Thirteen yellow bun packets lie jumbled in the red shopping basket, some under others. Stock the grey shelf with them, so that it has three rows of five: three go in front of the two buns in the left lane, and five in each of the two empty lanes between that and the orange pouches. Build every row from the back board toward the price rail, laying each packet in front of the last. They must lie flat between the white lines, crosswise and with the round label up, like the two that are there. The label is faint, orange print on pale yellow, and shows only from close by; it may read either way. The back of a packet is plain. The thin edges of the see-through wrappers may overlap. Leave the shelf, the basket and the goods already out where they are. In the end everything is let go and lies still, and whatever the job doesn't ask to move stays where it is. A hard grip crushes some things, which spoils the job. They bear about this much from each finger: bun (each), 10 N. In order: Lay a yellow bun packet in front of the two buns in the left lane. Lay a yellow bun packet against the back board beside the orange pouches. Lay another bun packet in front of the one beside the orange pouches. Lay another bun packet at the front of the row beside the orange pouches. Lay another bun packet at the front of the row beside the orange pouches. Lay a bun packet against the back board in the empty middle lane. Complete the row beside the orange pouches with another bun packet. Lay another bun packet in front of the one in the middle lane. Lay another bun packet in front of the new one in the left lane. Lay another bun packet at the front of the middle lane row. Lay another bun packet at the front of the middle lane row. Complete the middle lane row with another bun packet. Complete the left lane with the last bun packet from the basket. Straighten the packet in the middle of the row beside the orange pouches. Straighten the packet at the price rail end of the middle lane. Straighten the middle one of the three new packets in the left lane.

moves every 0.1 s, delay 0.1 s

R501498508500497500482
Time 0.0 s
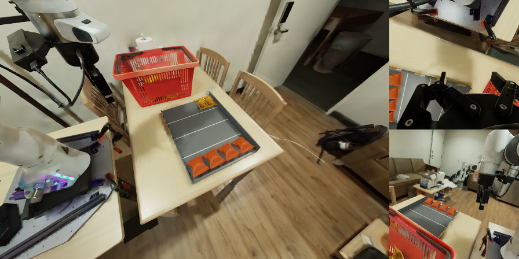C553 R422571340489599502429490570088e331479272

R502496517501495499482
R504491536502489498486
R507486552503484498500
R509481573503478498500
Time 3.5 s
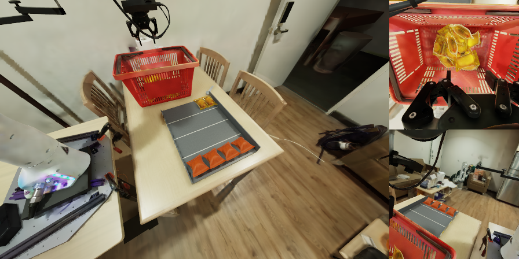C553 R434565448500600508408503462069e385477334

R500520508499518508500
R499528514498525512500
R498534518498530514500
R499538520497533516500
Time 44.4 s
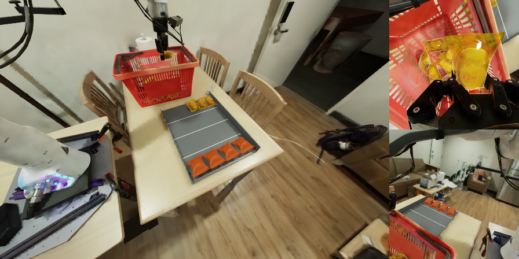C553 R454578441496599490487490401053e401490344

R560474446505521497500
R570485447506522497500
R572501450506522497500
R572512453506522498500
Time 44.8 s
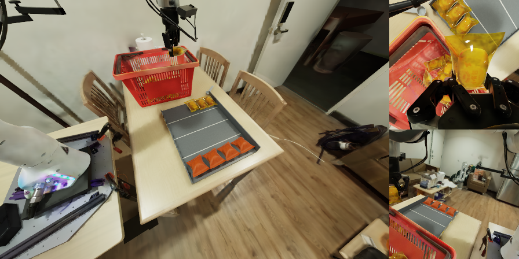C553 R474570426499600496467495406053e402485336

R567525455506521498500
R563534456506521499500
R559546457507521499500
R555554458507521499500
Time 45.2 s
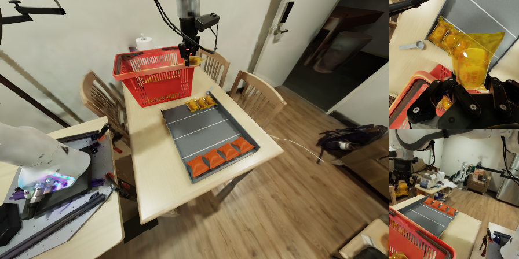C553 R496576410502600501448502415053e407486331

R553559458507521499500
R551560458506521500500
R552560459506521500500
R553559459507520500500
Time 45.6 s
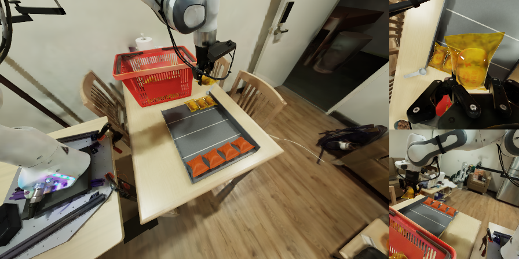C553 R510591398504600507433507426053e414489328

R554559459507520500500
R555559459507520500500
R557559460507520500500
R560559462507520500500
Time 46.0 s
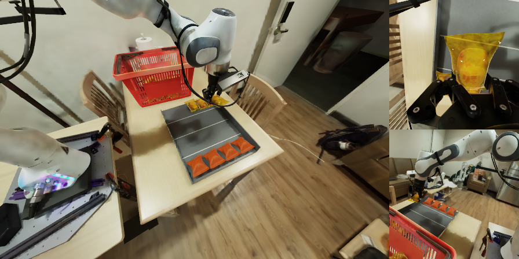C553 R527610381506599513417512445053e424498325

R555561470507517500500
R550563477506514500500
R537558490504509500500
R527551502503505500500
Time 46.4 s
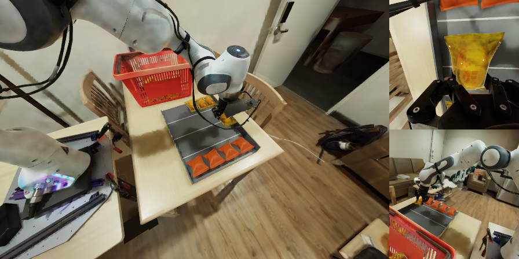C553 R539626369508598517409514460053e433509322

R518539510
R514529514
R514520514
R516516513
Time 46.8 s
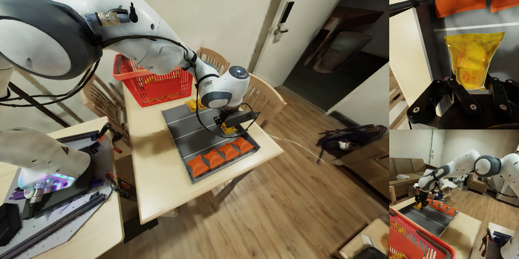C553 R543640367508598518408514464053e438520323

R514511511
R511508509
R508505508
R506503507
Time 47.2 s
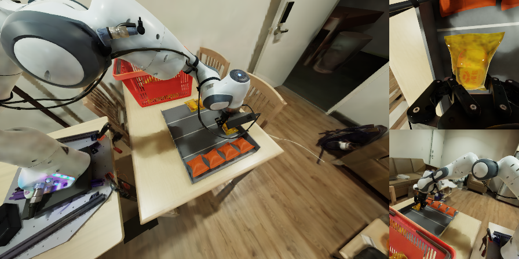C553 R545642368509598519408515465053e440524323

R505503507
R503503506
R502502505
R501501502
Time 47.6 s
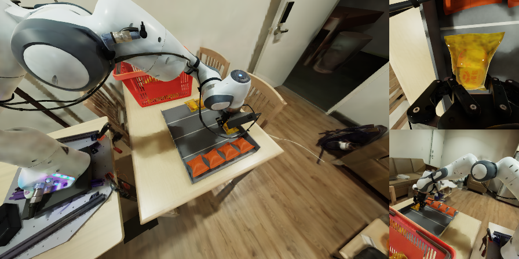C553 R547643370509598519408516465053e440526323

hold
R500499498
R500499497
R499499497
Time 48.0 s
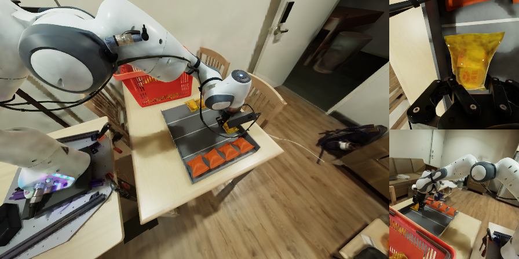C553 R547643371509598520408515465053e440527324

R499500497
R499500498
hold
hold
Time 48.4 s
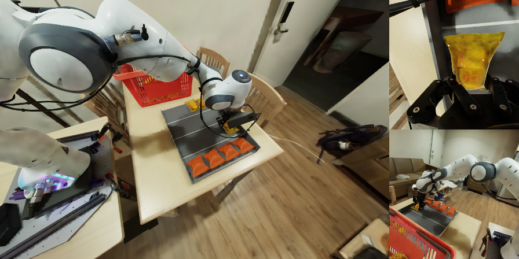C553 R547643370509598519408515465053e440527324

hold
hold
R497499499499499500510
R495499498499499500510
R495499498500500500507
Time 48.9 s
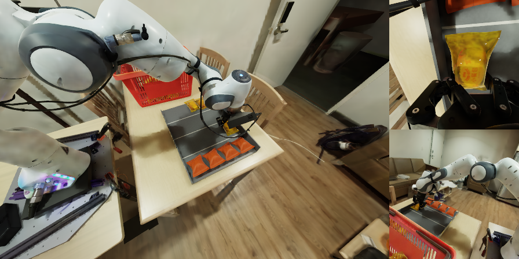C553 R547643370509598519408515465056e440527324

R496498498
R495490497
R495482496
R492465495
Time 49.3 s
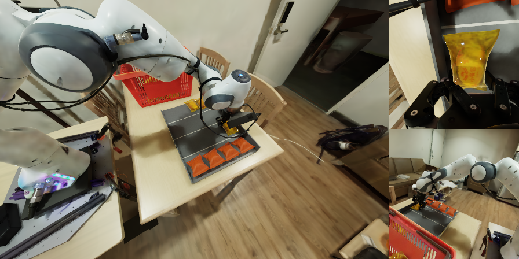C553 R547644370509598519408515465063e440527324

R488451493
R475438504498501501524
R463430515497502501524
R449430530496503502521
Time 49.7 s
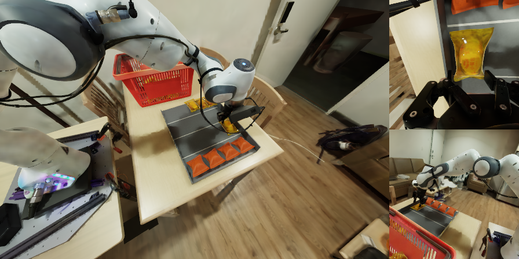C553 R547634370510598519408516464066e438521324

R440435539494505502511
R435440542493505502500
R435443540492506502500
R437445538492506501500
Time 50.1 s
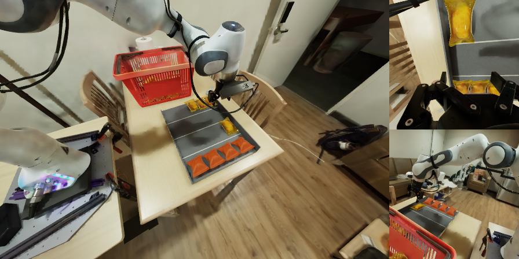C553 R536614384509598518407514466087e429505328

R440445536492506501500
R442445535492507500500
R444445535492507500500
R445447536492507500500
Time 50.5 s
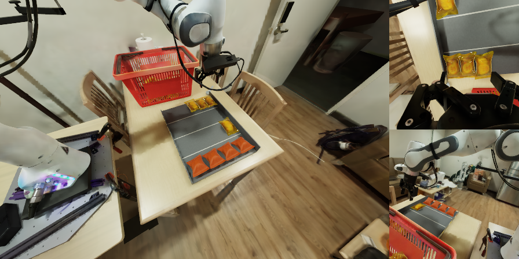C553 R519598400507599512405511470087e417495333

R445449537492506499500
R443455539492506499500
R443460541492507498500
R439471543493507498500
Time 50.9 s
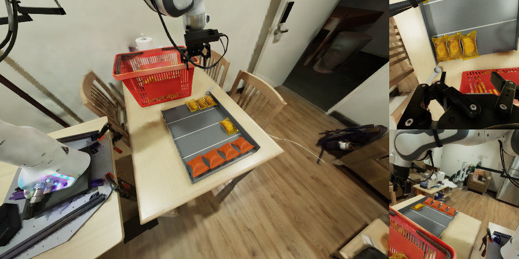C553 R498581417505600506404507474087e406488336

R437480543493507497500
R437496544493507497500
R437507545492507497500
R445524547492507497500
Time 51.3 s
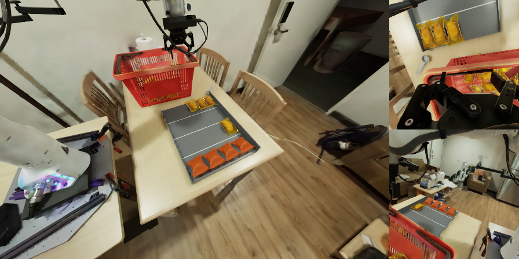C553 R477576432505600500402505479087e399487340

R454537550493507497500
R469554553493507497500
R480565554493507497500
R489570554494506497500
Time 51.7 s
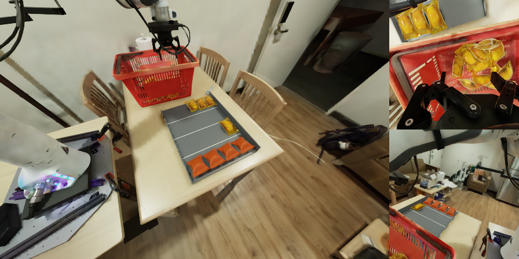C553 R461583444504600495401503484087e395490347

R494570555494506497500
R497562550495506497500
R500553546496505496500
R505533533498504496500
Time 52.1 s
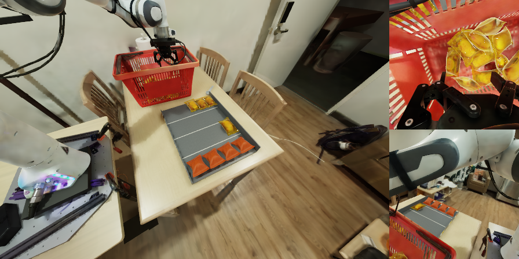C553 R453606459503599488401502488087e398508362

R509516521499503496500
R512504512499503496500
R512497506500503496500
R511496504500502497500
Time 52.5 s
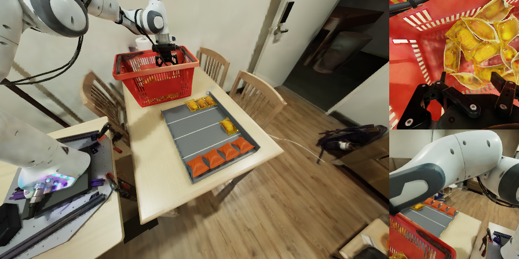C553 R452613465504599486401502489087e398519367

R510498502499502497500
R508501501
R504503501
R502504501
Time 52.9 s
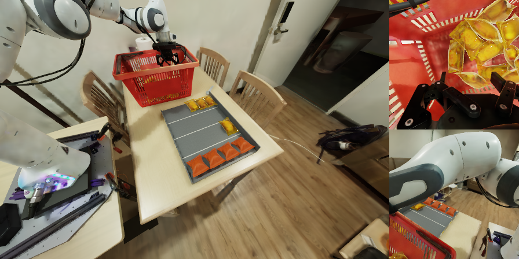C553 R454611465506599486401505491087e399521368

R500502501
hold
R498498500
R498498499
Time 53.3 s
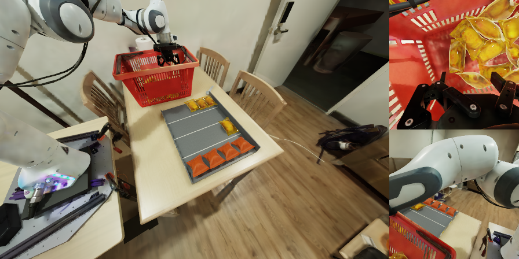C553 R455613466506599486400505491087e400523368

R498499499
R499499498
R499499498
R499499498
R499499498
R499499498
R502507498502500500490
R504515497503500500490
R509532496507500500493
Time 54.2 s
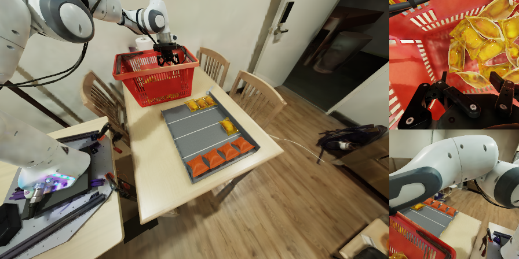C553 R455613466506599486400505491080e400523368

R513546495510500500500
R514557493511500501500
R513562491510499502500
R508553494508499502500
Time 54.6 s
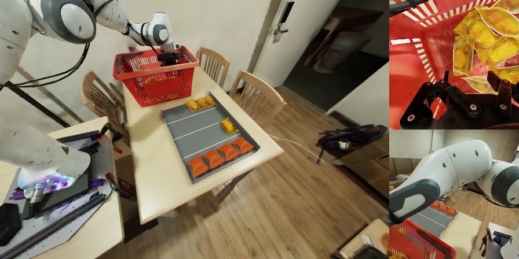C553 R459626465508599493401507493077e402523367

R505545498507498502500
R502534502505498502500
R500526504504498502500
R500522505504499502500
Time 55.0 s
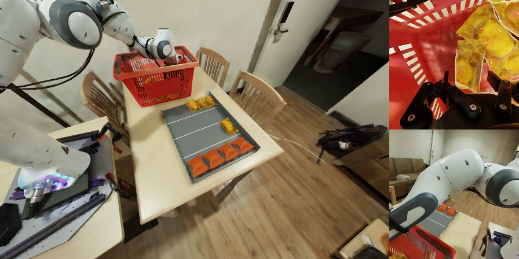C553 R461638463507600497400507493077e405525366

R501522506504499502500
R502517506504499501500
R503512507503499501500
R503507507503499501500
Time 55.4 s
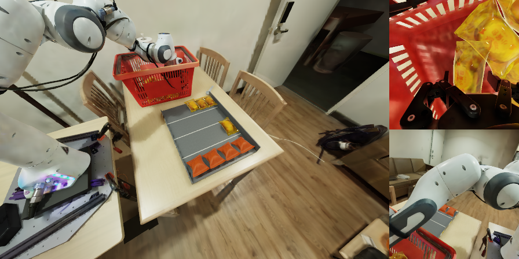C553 R461644462507600497400507493077e405528367

R503504507503499501500
R503504507503499501500
R503504507503499501500
R503504507503499501500
R503504505
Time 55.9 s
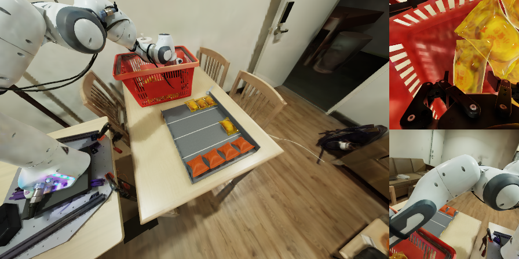C553 R461645463506600498400506493077e405529367

R503503503
R502501501
hold
hold
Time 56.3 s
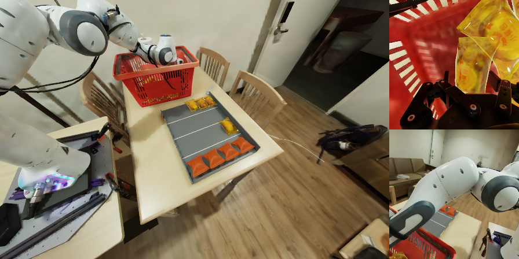C553 R461646464506600500400506492077e406530367

hold
hold
hold
R499499499500500500472
R499499500500500500472
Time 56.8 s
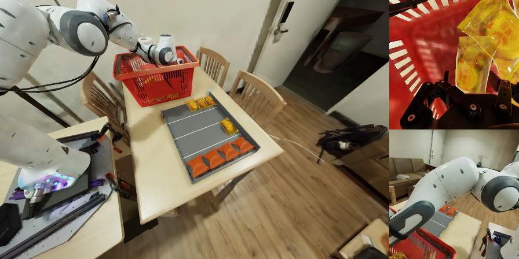C553 R462646464506600500400506492075e406530367

R499498500500500500475
R499498499500500500486
R499490499500500500495
R499483499
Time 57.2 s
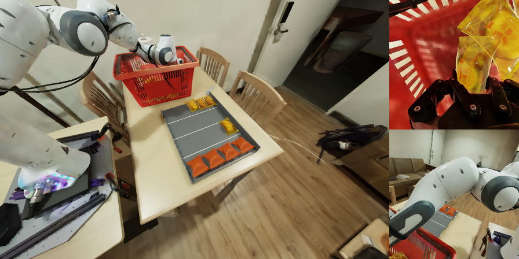C553 R462645464506600500400506492049e406530367

R496464498
R493448497
R485427491499498500500
R476414484498496500500
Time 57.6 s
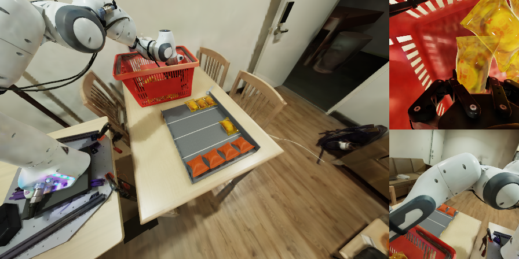C553 R463638467507600503401507492049e405526366

R468405478497495500500
R463402473497495500500
R462403470496495499500
R463405468496495499500
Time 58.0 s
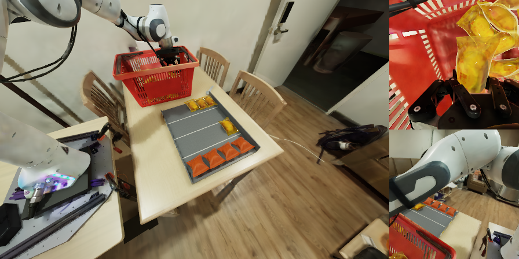C553 R457611467508600504401509488049e400510361

R472435470496496499500
R481464474496497499500
R489489477496498499500
R494503481496499499500
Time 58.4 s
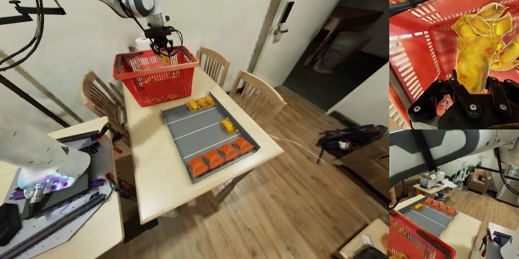C553 R450590464508600505402509485049e395497354

R496505485497499499500
R498502488
R499498491
R500495494
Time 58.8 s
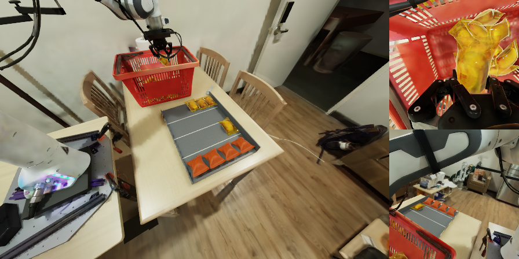C553 R449593461508600502402508484049e394495354

R500495497
R500497499
hold
R501502502
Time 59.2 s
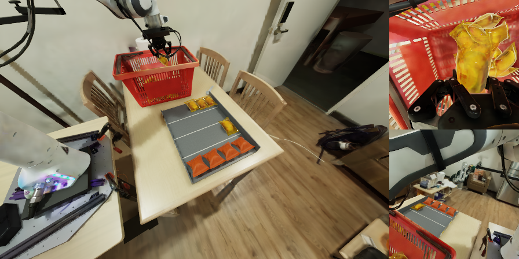C553 R449591459509600502402509483049e394494352

R501502502
R501502502
R501501503
R501501503
R501501503
R501501502
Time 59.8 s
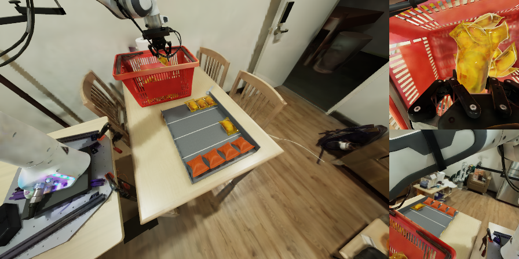C553 R449591459509600502402509483049e394493352

R501501502
R502494499500504500500
R504486495500508501500
R507469487501515501500
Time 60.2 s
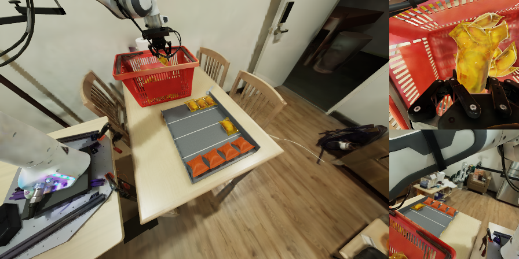C553 R449591459509600502402509485049e394493351

R509454478501521502500
R512436465501529503500
R513425456502535504500
R518429447503539505500
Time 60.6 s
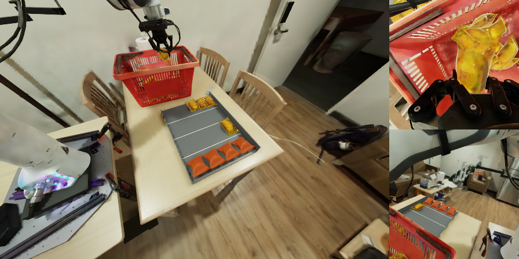C553 R453582456510599502401510503049e394490349

R521438440503541505500
R528457433503541506500
R533472428503542506500
R538486424503542507500
